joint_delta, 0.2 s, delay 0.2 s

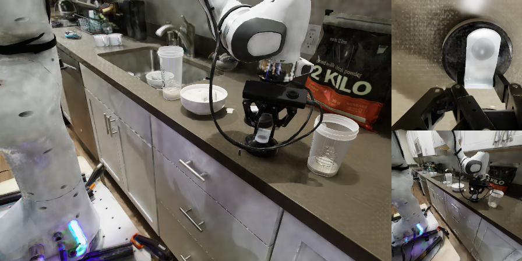R joints -18 5 2 -134 9 143 -53, 512 -127 49, 9 8 -99, -52 85 2, 42. Camera -30 -484 416, 55 66 -51, 78 -63 2

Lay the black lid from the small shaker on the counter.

R504496502482517531481459
